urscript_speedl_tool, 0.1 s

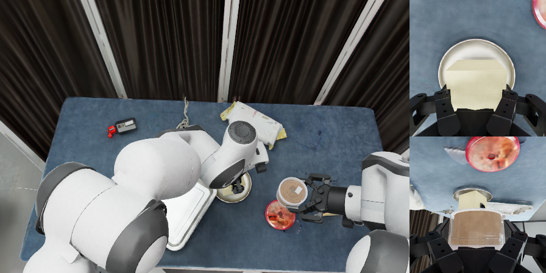R 257 985 311, -79 54 29, -34 1 -94, 75. L 86 1067 390, -1 100 0, 23 0 -97, 58. Camera 1124, 0 89 45, 100 0 0

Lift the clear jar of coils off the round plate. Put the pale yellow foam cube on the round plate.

speedl(in_tool([0.000, 0.000, 0.000, 0.00, 0.00, 0.00]), a=5) # right
rq_move(150) # right
speedl(in_tool([0.001, 0.002, 0.011, 0.00, 0.00, 0.00]), a=5) # left
rq_move(201) # left
